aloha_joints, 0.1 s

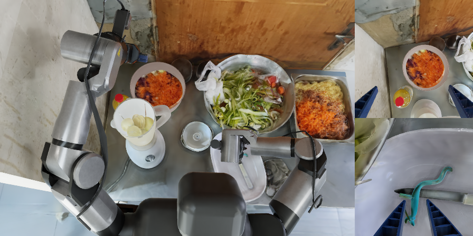R joints -86 -61 95 -119 -64 79 58, 343 -211 45, 20 -25 -95, -87 -49 -6, 30. L joints 23 164 39 -54 -31 -72 -93, 535 220 517, 57 -7 -82, -15 -99 -2, 101. Camera 47 52 1261, 34 0 -94, 3 -100 1
[0.405, 2.860, 0.679, -0.948, -0.545, -1.250, -1.627, 1.00, -1.502, -1.057, 1.660, -2.076, -1.113, 1.374, 1.012, 0.30]

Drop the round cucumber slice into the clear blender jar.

[0.405, 2.860, 0.679, -0.948, -0.545, -1.250, -1.627, 1.00, -1.562, -1.104, 1.622, -2.111, -1.192, 1.408, 0.961, 0.31]
